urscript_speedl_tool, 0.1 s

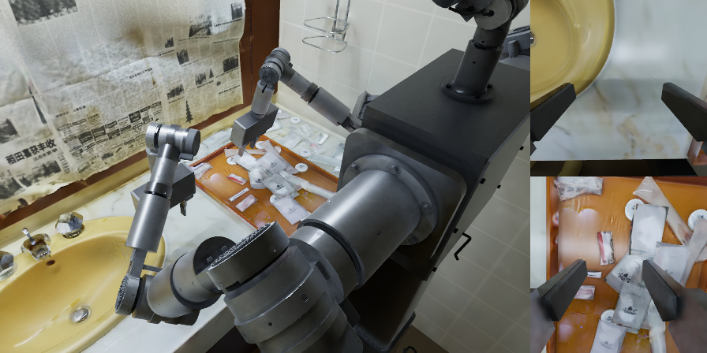R -58 724 936, -24 95 19, 64 1 77, 48. L -254 751 657, -8 99 9, 70 -1 71, 77. Camera 864, 0 67 74, 100 0 0

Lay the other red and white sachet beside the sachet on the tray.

speedl(in_tool([0.042, -0.067, 0.242, -0.03, -0.19, -0.08]), a=5) # right
rq_move(109) # right
speedl(in_tool([0.000, 0.000, 0.000, 0.00, 0.00, 0.00]), a=5) # left
rq_move(12) # left
